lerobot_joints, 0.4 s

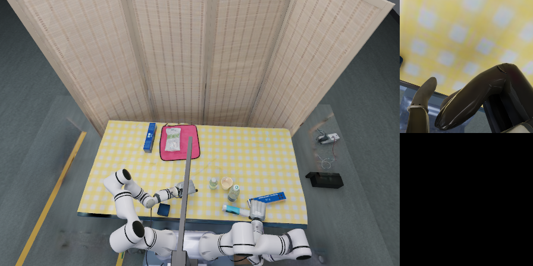R joints 1 -76 -11 -123 -71 96 -51, 213 -344 127, 17 24 -96, 98 -15 14, 68, tips -17 86 132, -25 143 137, -30 87 92, -42 91 72, -59 88 68. L joints -65 -86 5 -105 61 48 54, 294 32 91, -17 -8 -98, 45 -89 0, 78, tips 9 77 133, 24 143 140, 32 81 94, 39 80 74, 53 87 60. Camera -103 -29 1418, 54 1 -84, 6 -100 3
{"right_j1.pos": 1.1, "right_j2.pos": -75.8, "right_j3.pos": -11.2, "right_j4.pos": -123.2, "right_j5.pos": -71.2, "right_j6.pos": 96.2, "right_j7.pos": -51.3, "right_grip.pos": 65, "right_thumb_x.pos": -16.7, "right_thumb_y.pos": 86.1, "right_thumb_z.pos": 131.7, "right_index_x.pos": -25.2, "right_index_y.pos": 142.6, "right_index_z.pos": 137.5, "right_middle_x.pos": -29.9, "right_middle_y.pos": 86.7, "right_middle_z.pos": 92.1, "right_ring_x.pos": -41.7, "right_ring_y.pos": 91.5, "right_ring_z.pos": 71.5, "right_little_x.pos": -59.0, "right_little_y.pos": 88.1, "right_little_z.pos": 68.2, "left_j1.pos": -64.6, "left_j2.pos": -85.5, "left_j3.pos": 4.7, "left_j4.pos": -105.1, "left_j5.pos": 61.0, "left_j6.pos": 48.3, "left_j7.pos": 53.9, "left_grip.pos": 75, "left_thumb_x.pos": 9.4, "left_thumb_y.pos": 77.4, "left_thumb_z.pos": 133.3, "left_index_x.pos": 23.7, "left_index_y.pos": 143.2, "left_index_z.pos": 140.0, "left_middle_x.pos": 31.9, "left_middle_y.pos": 81.5, "left_middle_z.pos": 93.9, "left_ring_x.pos": 38.8, "left_ring_y.pos": 80.3, "left_ring_z.pos": 74.0, "left_little_x.pos": 53.1, "left_little_y.pos": 87.1, "left_little_z.pos": 59.8}

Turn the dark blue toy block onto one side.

{"right_j1.pos": 1.1, "right_j2.pos": -75.8, "right_j3.pos": -11.2, "right_j4.pos": -123.2, "right_j5.pos": -71.2, "right_j6.pos": 96.2, "right_j7.pos": -51.3, "right_grip.pos": 63, "right_thumb_x.pos": -16.7, "right_thumb_y.pos": 85.8, "right_thumb_z.pos": 131.9, "right_index_x.pos": -25.2, "right_index_y.pos": 142.8, "right_index_z.pos": 137.5, "right_middle_x.pos": -29.9, "right_middle_y.pos": 86.7, "right_middle_z.pos": 92.0, "right_ring_x.pos": -41.7, "right_ring_y.pos": 91.5, "right_ring_z.pos": 71.5, "right_little_x.pos": -59.0, "right_little_y.pos": 88.1, "right_little_z.pos": 68.2, "left_j1.pos": -57.8, "left_j2.pos": -86.6, "left_j3.pos": 15.7, "left_j4.pos": -110.5, "left_j5.pos": 71.5, "left_j6.pos": 60.9, "left_j7.pos": 72.9, "left_grip.pos": 83, "left_thumb_x.pos": 9.5, "left_thumb_y.pos": 76.8, "left_thumb_z.pos": 133.7, "left_index_x.pos": 23.6, "left_index_y.pos": 144.5, "left_index_z.pos": 139.9, "left_middle_x.pos": 31.9, "left_middle_y.pos": 81.5, "left_middle_z.pos": 93.9, "left_ring_x.pos": 38.8, "left_ring_y.pos": 80.3, "left_ring_z.pos": 74.0, "left_little_x.pos": 53.1, "left_little_y.pos": 87.1, "left_little_z.pos": 59.8}
